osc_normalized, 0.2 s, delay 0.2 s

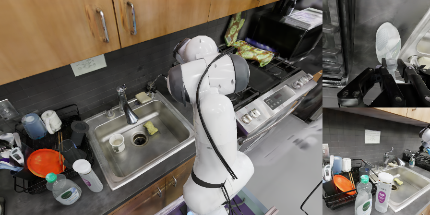R 600 -320 260, 46 12 -88, -25 97 0, 29. Camera -93 278 972, 58 -37 -72, -54 -84 0

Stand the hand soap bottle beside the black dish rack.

[-0.001, 0.002, 0.097, -0.001, -0.001, 0.003, 1.00]
